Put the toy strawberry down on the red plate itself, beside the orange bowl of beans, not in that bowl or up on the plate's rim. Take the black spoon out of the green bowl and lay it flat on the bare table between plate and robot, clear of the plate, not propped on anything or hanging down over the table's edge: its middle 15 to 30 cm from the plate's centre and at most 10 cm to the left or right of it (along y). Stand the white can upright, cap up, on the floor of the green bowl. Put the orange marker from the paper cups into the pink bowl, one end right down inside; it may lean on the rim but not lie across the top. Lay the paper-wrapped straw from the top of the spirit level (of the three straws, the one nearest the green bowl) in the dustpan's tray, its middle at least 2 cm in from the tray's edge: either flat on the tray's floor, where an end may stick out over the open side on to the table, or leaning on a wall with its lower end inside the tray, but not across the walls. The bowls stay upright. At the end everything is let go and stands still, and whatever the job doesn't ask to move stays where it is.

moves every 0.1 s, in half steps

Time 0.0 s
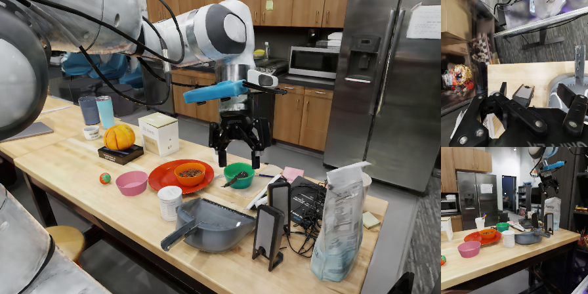C526 R512585384501591459424527559088e443514315

R489504510502504499478
R476508521502508499478
R441522549505518496480
R408532577509528495490
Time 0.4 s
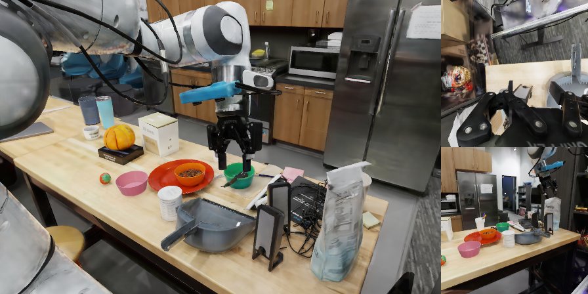C526 R508586387500591460427527563066e442514315

R382542599510534492500
R371548609512540492500
R366550613512542492500
R368550612513544493500
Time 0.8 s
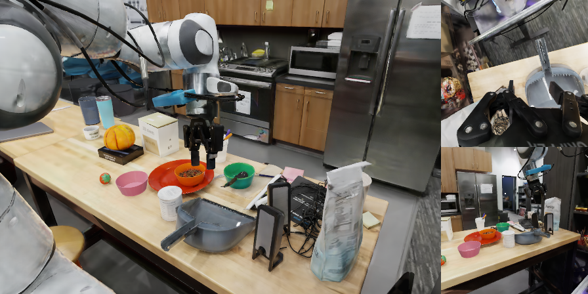C526 R488593403497594465441527576066e442514319

R368550612513546493500
R370550612513546493500
R369548614513546493500
R369548614513546493500
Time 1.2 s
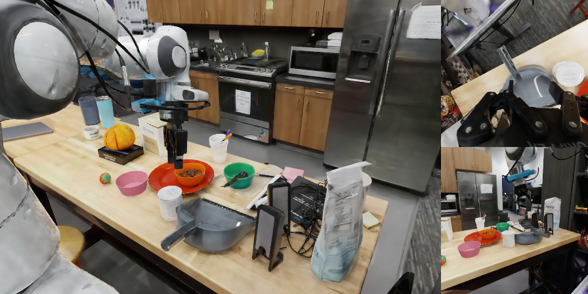C526 R468601419495596472460524588066e442514324

R367546617511546494500
R367542621511546496500
R366540626511546496500
R367540628511546496500
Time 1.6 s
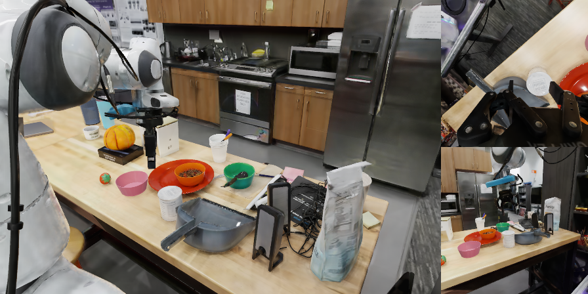C526 R448609435495598479481520596066e443516332

R365542628509546497500
R365542628509546497500
R370544631509546495500
R373546632510544492500
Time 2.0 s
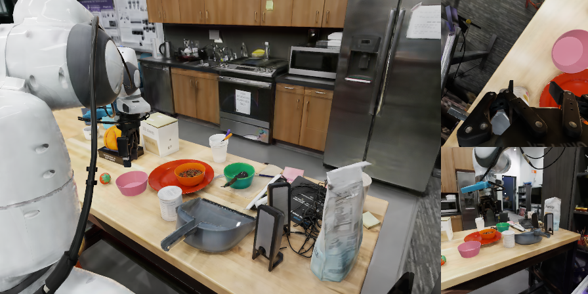C526 R429615450494599485500515599066e445519343

R373546634510544492500
R372546635510544492500
R370546637510544492500
R369546640511544494500
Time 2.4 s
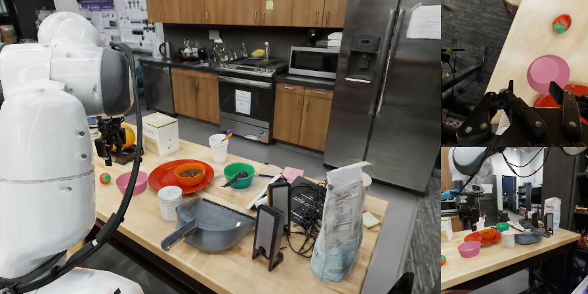C526 R406623468496600493524508597066e443528361

R373546638511544494500
R377548639510544492500
R402558619508538493500
R424566597506530494500
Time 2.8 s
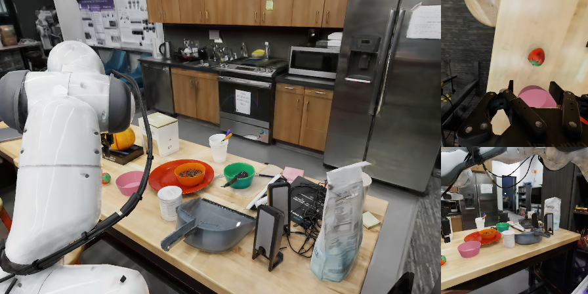C526 R389629483498600499541502591066e436540374

R459562565502520495500
R486550545501512496500
R501524532501508497500
R506504523501506497500
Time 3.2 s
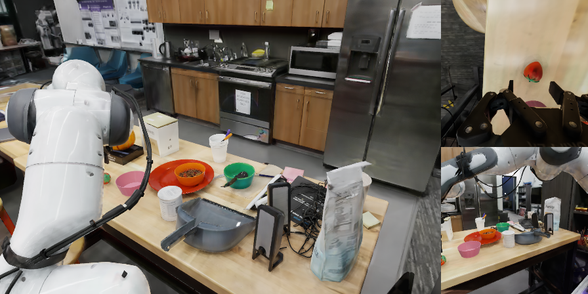C526 R383640489499600499547502588066e432550382

R505492520
R503488514
R502490512
R503494509
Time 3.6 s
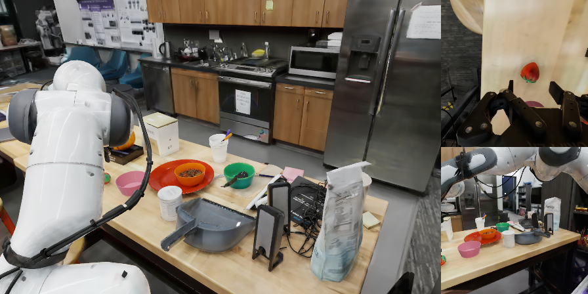C526 R384639490498600500548501588066e432550382

R502496506
R503498503
hold
hold
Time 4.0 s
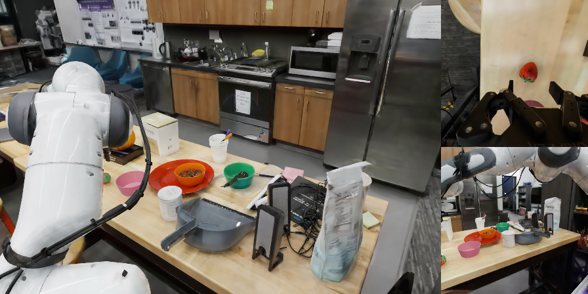C526 R384638491500600500549500587066e431551382

hold
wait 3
R501516502
R502530506
R501558508
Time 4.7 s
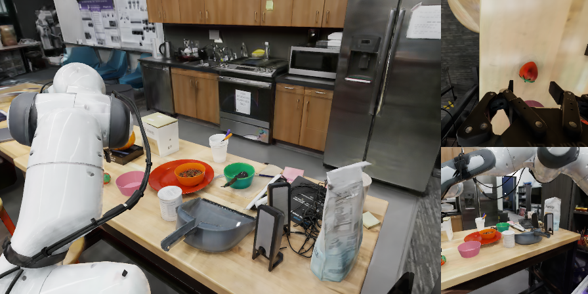C526 R384641491500600499549501587066e431552383

R500580513
R496582514
R496574514
R496554512
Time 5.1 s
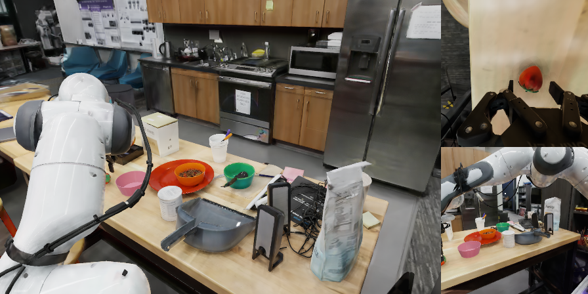C526 R385652491501600497549502587066e431557386

R495538510505500502500
R494522508505500502500
R494512508505500502500
R494506508505500502460
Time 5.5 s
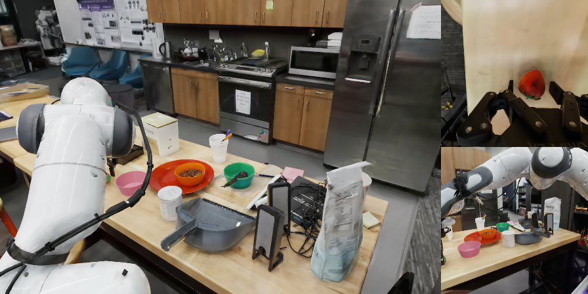C526 R385656491501600497549502587065e430559386

R496504508505502502460
R496502508505502502460
R496502508505500502460
R496502508505500502460
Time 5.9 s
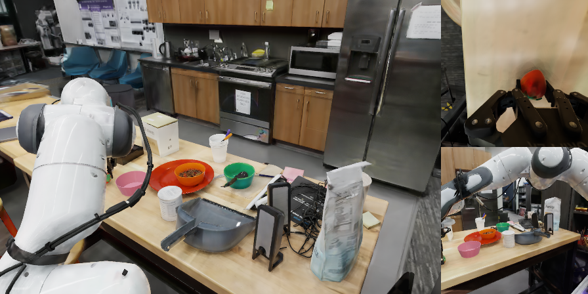C526 R385656492500600498549501587043e430559387

R497504503504500501460
R498504501503500501460
R501502496502500499460
R501502496
